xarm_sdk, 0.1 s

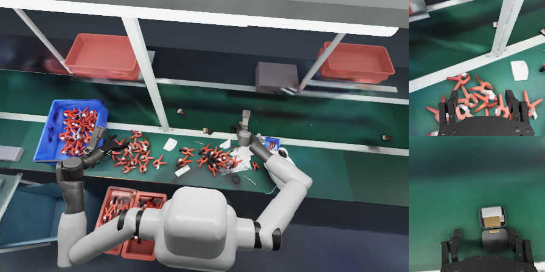R 603 -204 16, 65 -4 -76, -6 -100 1, 72. L 365 432 218, 75 -32 -58, -38 -92 1, 72. Camera 28 -7 1130, 40 2 -92, 9 -100 2
right.set_servo_cartesian([603.0, -203.6, 15.6, 179.6, -40.8, -2.9])
right.set_gripper_position(845)
left.set_servo_cartesian([365.2, 431.7, 217.5, 179.3, -54.9, -22.0])
left.set_gripper_position(850)

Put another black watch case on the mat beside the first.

right.set_servo_cartesian([599.1, -208.3, 15.7, 179.8, -40.8, -3.0])
right.set_gripper_position(740)
